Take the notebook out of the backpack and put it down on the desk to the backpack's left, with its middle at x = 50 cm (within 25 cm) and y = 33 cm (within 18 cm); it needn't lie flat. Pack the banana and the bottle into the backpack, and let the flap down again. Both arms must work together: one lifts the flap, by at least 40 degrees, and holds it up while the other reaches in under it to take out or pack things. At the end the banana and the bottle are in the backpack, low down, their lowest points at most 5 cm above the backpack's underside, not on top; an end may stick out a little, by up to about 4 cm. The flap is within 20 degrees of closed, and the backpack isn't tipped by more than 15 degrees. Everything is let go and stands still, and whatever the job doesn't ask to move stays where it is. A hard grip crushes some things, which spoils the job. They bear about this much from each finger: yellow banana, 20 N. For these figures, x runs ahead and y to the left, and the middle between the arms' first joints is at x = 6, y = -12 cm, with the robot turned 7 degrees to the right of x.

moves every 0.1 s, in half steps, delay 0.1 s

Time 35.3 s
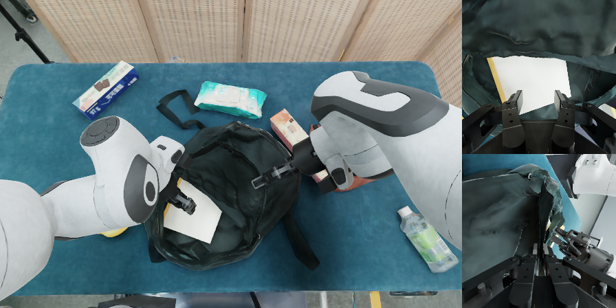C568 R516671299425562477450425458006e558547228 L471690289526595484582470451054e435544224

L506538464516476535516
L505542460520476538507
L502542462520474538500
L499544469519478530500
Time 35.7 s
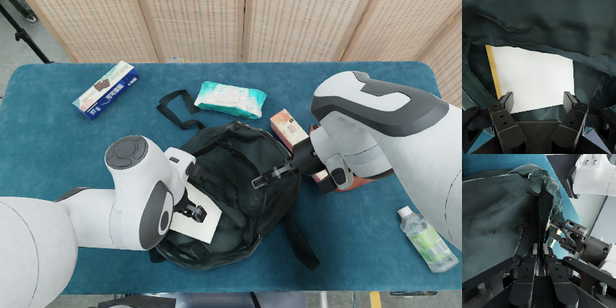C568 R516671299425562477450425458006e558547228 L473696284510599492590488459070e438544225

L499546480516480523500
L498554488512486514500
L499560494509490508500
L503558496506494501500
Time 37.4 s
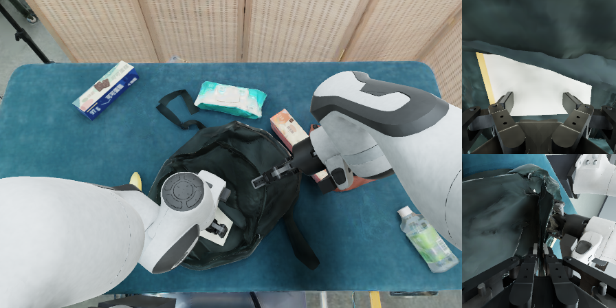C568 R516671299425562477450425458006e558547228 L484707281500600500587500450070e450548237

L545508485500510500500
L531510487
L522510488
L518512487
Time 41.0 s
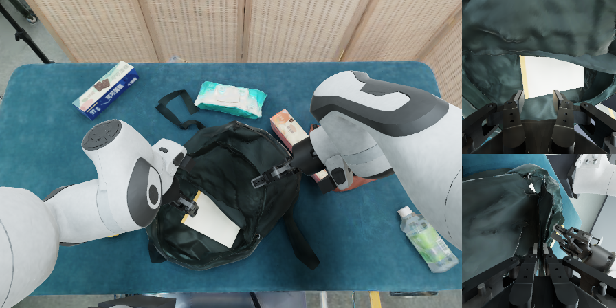C568 R516671299425562477450425458006e558547228 L472690288527595484582469452042e435543223

L499500504
L499500504
L499500504
L501500504
L501500504
L501500504
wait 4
L499518494500492502500
L496534485500484502500
L497556481500486502500
L498576477498492502500
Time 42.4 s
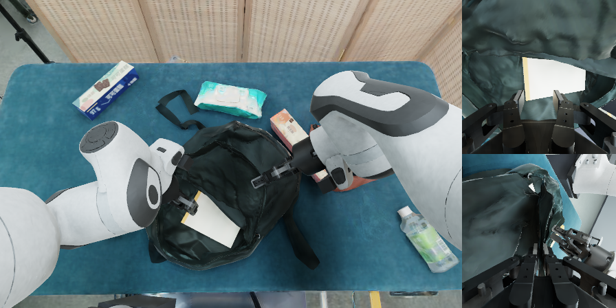C568 R516671299425562477450425458006e558547228 L472691288529595487584468457042e436544225

L499580482
L500576488
L501566494497504506500
L506554501
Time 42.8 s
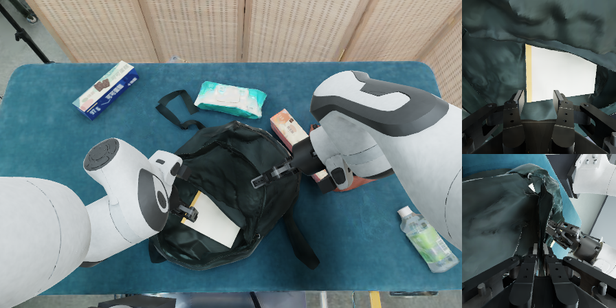C568 R516671299425562477450425458006e558547228 L471700285529595487586468459042e441545231

L507538505
L507528505
L507518505
L508514503
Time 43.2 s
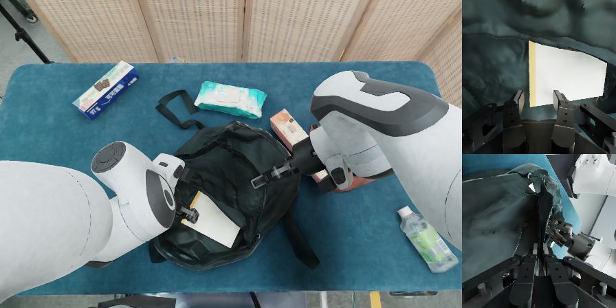C568 R516671299425562477450425458006e558547228 L471704285528595486586469459042e444547236

L512512500
L517512495
L519512493500502500500
L522512491500500500500
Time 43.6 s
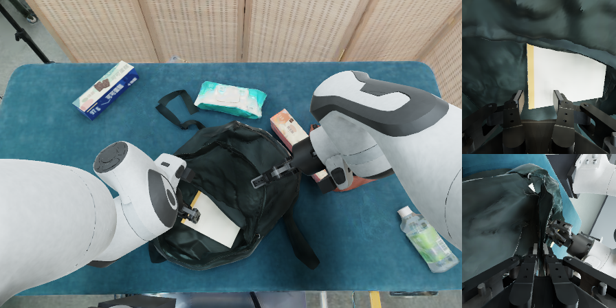C568 R516671299425562477450425458006e558547228 L473704285528595486585469459042e445547236

L528510492500492500500
L532510491500486502500
L538508490500484502500
L540508489500480502500
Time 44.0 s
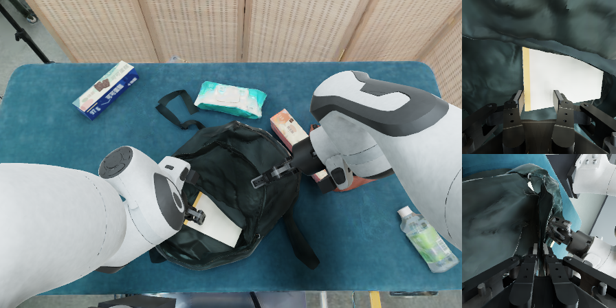C568 R516671299425562477450425458006e558547228 L477704284529595488587469462042e446547236

L540508489498480502500
L536508490498480502500
L532508493497482504500
L523508496497486504500
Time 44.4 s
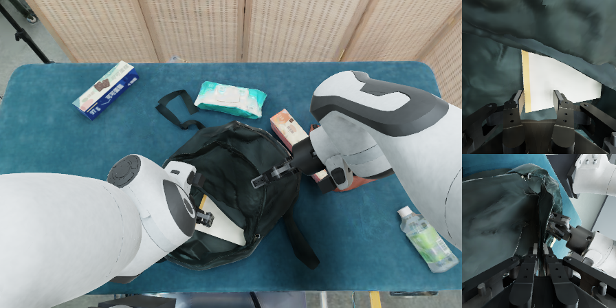C568 R516671299425562477450425458006e558547228 L482704282530595491590468470042e448547235

L521508497497488504500
L523506498498488502500
L525506496498486502500
L525506494498486502500
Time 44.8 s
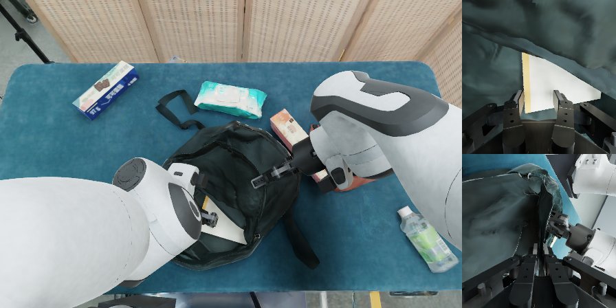C568 R516671299425562477450425458006e558547228 L484704282531595492591468474042e449547235

L521508495498490502500
L519506495498494502500
L519506495
L519506495
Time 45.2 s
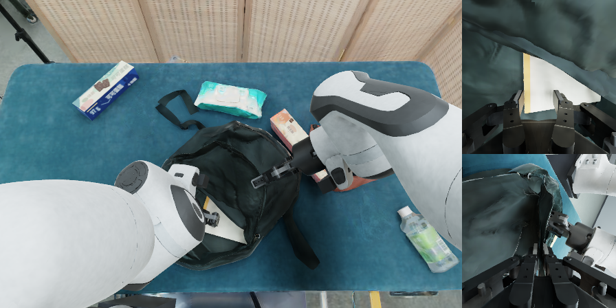C568 R516671299425562477450425458006e558547228 L484704282530595494592469477042e450547235

L519506495
L519506495
L517506493
L517504493
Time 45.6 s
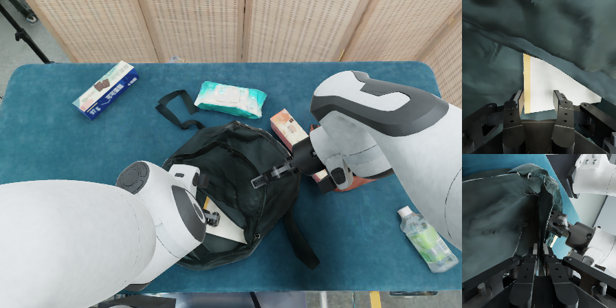C568 R516671299425562477450425458006e558547228 L484705282530595494593470477042e450548235

L517504493
L517504493
L517502493
L515502492
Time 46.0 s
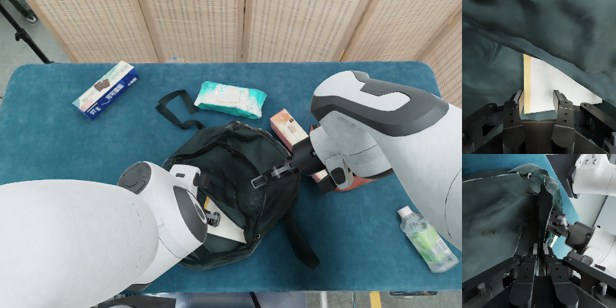C568 R516671299425562477450425458006e558547228 L484705282529596494593470478042e450548236

L515500494
L515500494
L515500494
L511500496496502497500
L507500497496504497500
L505498497494504489500
L504498499493504481500
L502496498489506468500
L500494498489506460500
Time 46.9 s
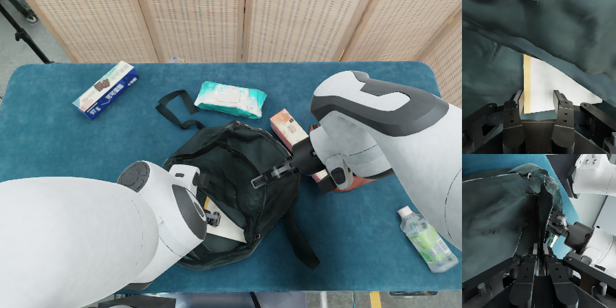C568 R516671299425562477450425458006e558547228 L484705282533594493592466479042e450548237

L500494500488506453500
L500494502490504452500
L499494504491504454500
L502496502493504458500
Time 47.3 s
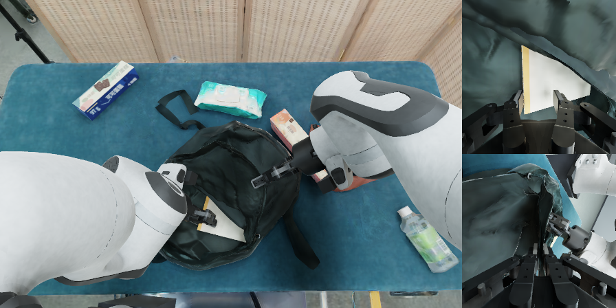C568 R516671299425562477450425458006e558547228 L484704282552584486582446482042e447548240

L504498503495504467500
L504500503496504473500
L504502501499504480500
L506502501500504486500
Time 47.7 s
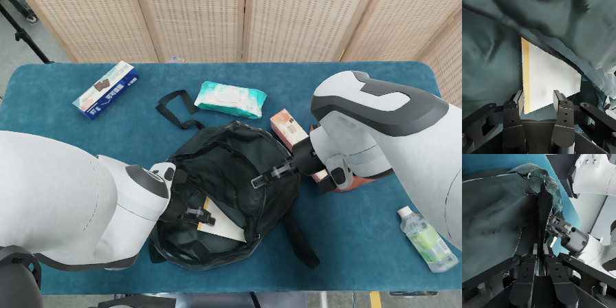C568 R516671299425562477450425458006e558547228 L484704282561577484576437484042e445549244

L504502501502504488500
L504500501502504490500
L502500500502504490460
L498498502501502492460
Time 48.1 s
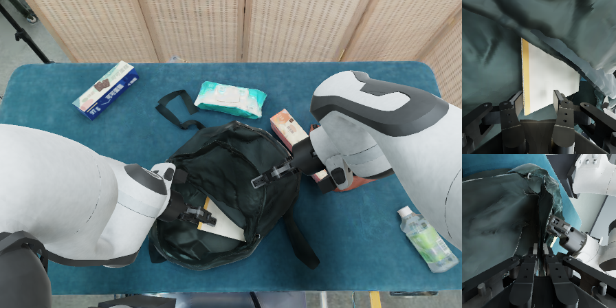C568 R516671299425562477450425458006e558547228 L485704282564575483573434483039e445550245

L493500503503502496462
L491498503502500498471
L494502497502500502477
L490506496499498506479
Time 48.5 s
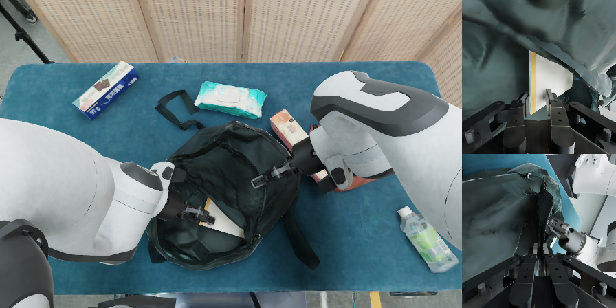C568 R516671299425562477450424458006e558547228 L486703282567572483570431481021e445551246

L490506496499498508479
L488508496499498508479
L488508496499498508490
L488508496499498508490
L488508496499498508490
L488508496499498508490
L482498501496502510490
L473488506492504509490
L464478508488508510490
L458470511486510512490
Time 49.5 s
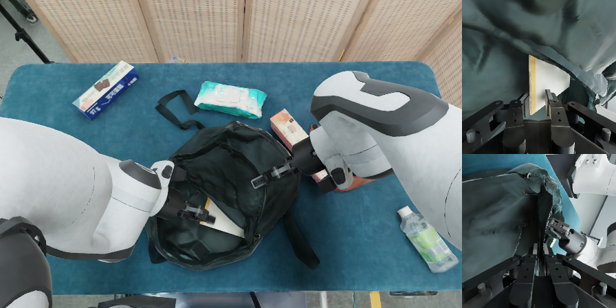C568 R516671299425562477450424458006e558547228 L486702283568570480568429481019e444550247

L443468511484512513482
L433468511482514513483
R504500501 L421466511478518512484
R508500501 L414464514474520512485
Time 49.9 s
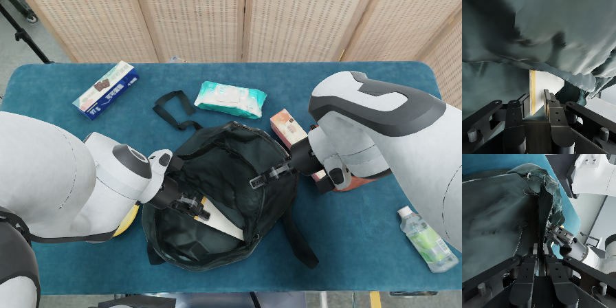C568 R515671299425562477450424457006e558547228 L481696285566568467566427482015e442550247

R508500503 L429476512480514513485
R510500504 L450492510487508514487
R510500504 L464506506493502515488
R512502504 L471510503495500515488
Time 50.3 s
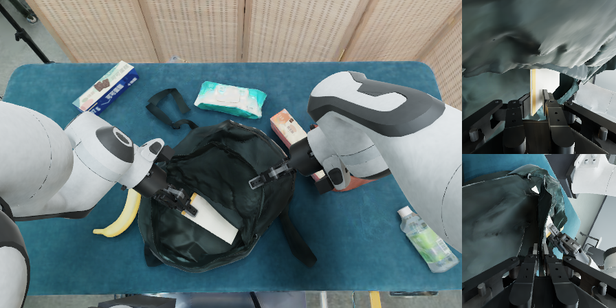C568 R514671299425562477451424458006e558547228 L476692286565564458563425482012e440551248

R512502502 L471508503495500515488
R512502502 L471508503497500516490
R510502502 L473510502497498516490
R510502502 L476510500497496516490
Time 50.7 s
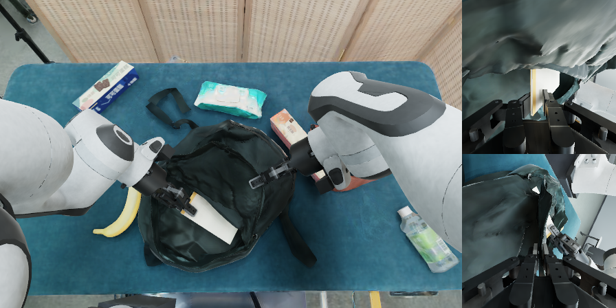C568 R515671299425562477450424458006e558547228 L475692286563565457564425481012e440551248

R510502502 L476510500498496514490
R510500502 L476510500498496514490
R510500502 L488514500493496505490
R510500502 L498518498488496498490
R510500502 L503518492481502493490
R510500502 L508516489478508488490
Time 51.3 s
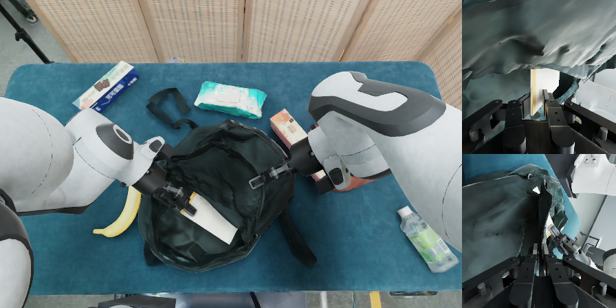C568 R515671299425562477450424458006e558547228 L476692286565562455562424484012e440552251

R508500501 L502506478471520491490
R506500501 L495496469467530492490
L477486468466534496490
L465480470464534498490
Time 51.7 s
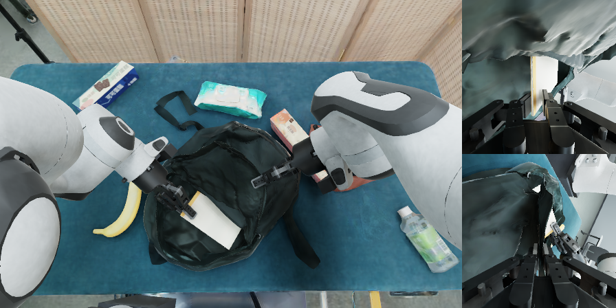C568 R516671299425562478450424458006e558547229 L475691283562551441556418488011e441556258

L450478473465530502490
L438480471467530503490
L422476471469528505490
R498498502 L410472469471526505490
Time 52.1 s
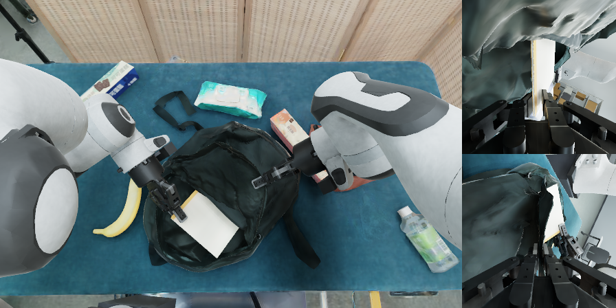C568 R516671299425562477450424458006e558547229 L467688280553541426553415491010e441560264

R496498501 L405470474473522506490
R496498501 L406470480477520506490
R498498502 L431478488483514505491
L433476491488512502491
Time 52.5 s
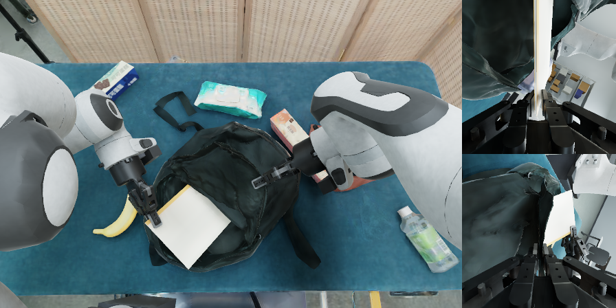C568 R516671299425562477450424458006e558547229 L453683277545532417554416496009e438562267

L426474492490512500491
L430476492492512501491
L424470495492510499492
L421466499495510495493
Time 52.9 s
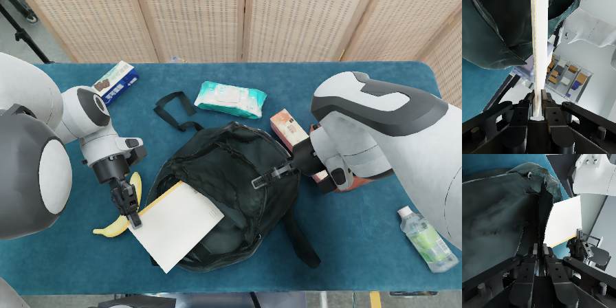C568 R516671299425562477450424458006e558547229 L443679276541528413554416498007e436563268

L425466502495508493493
L425460510500506488493
L426454518503504484500
L432448519503502480500
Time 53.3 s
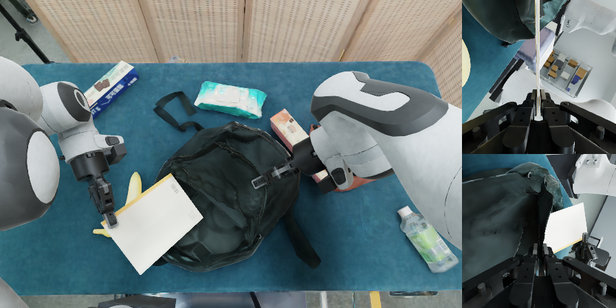C568 R516671299425562477450425458006e558547229 L430675276539527412552415497005e432564268

L455456517501502482500
L450444534507496473496
L442428553510492463496
L454440547509494469496
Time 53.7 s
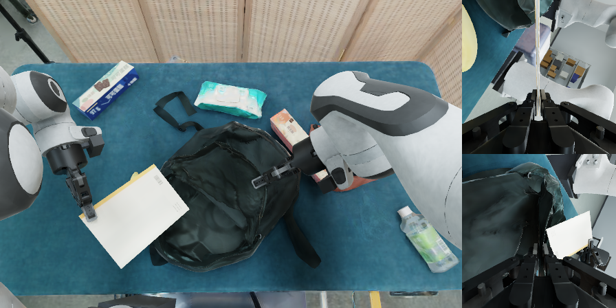C568 R516671299425562477450425458006e558547229 L421668280544525413544410496005e428564268

L470458534506496479496
L491478515502500486496
L507488505500504488496
L512490500500504490496
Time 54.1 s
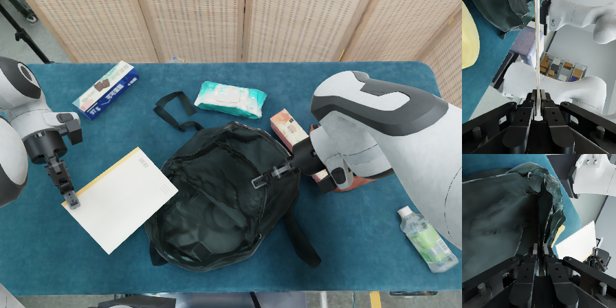C568 R516671299425563477450425458006e558547229 L416664284548525416540408495005e424565269

L512490500500504490496
L512490502501504492496
L510492504
L506494503
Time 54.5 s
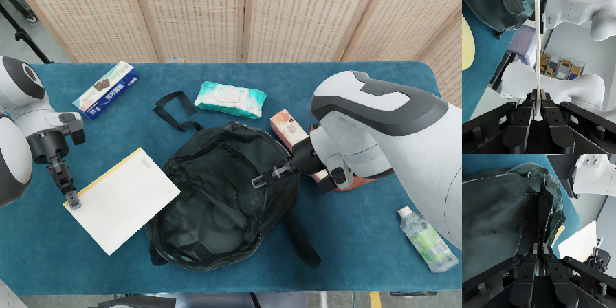C568 R516671299425563477450425458006e558547228 L417663284547523415536407495005e425565269

L502496500
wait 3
L479510517504488499496
L458522533506478499496
L458522532506478499496
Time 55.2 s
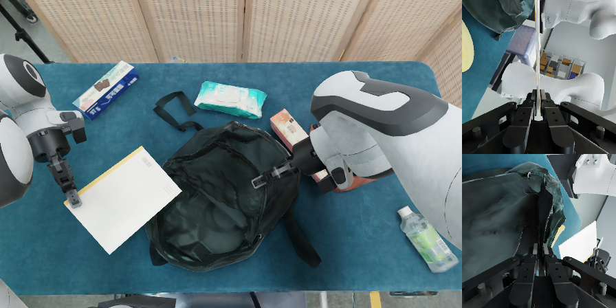C568 R516671299425563477450425458006e558547228 L416663286549524416535407494005e424566270

L446532542507474497496
L443538551509470495496
L439544559509470495496
L435546564509468495496
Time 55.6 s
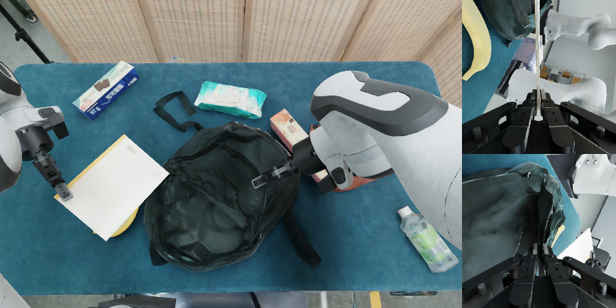C568 R516671299425563477450425458006e558547228 L408667291560527425535407494005e418570272

L430548565509468495496
L430546565507468495496
L430546565509468495496
L428546567509468493496
